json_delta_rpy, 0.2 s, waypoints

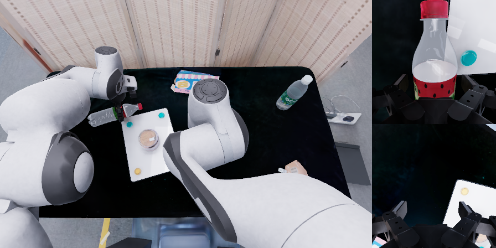R 468 -31 190, 0 0 -100, -57 82 0, 85. L 628 339 30, -24 11 -96, -90 -39 18, 85. Camera 245 -6 859, 39 4 -92, 8 -100 -1

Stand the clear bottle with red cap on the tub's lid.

{"right": {"position": {"x": -0.3, "y": -0.1, "z": -0.1}}, "left": {"position": {"x": -0.2, "y": -1.0, "z": -2.1}, "rotation": {"roll": 0.1, "pitch": 0.1, "yaw": 0.0}}}
